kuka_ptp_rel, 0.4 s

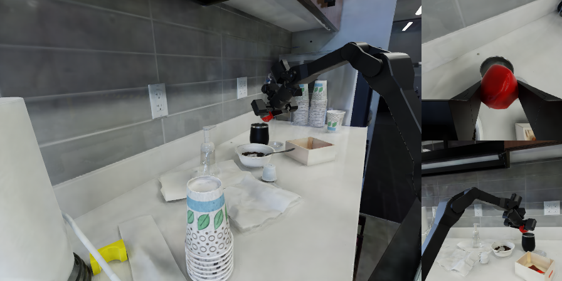R joints -23 122 106 -25 0 0, 548 -232 166, 69 -29 -66, -39 -92 0, 42. Camera 48 534 342, 71 -64 -29, -68 -74 -5

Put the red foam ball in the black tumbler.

PTP_REL {A1 -0.04, A2 6.07, A3 8.74, A4 -2.67, A5 -0.03, A6 -0.03}
GRIP(35.1)
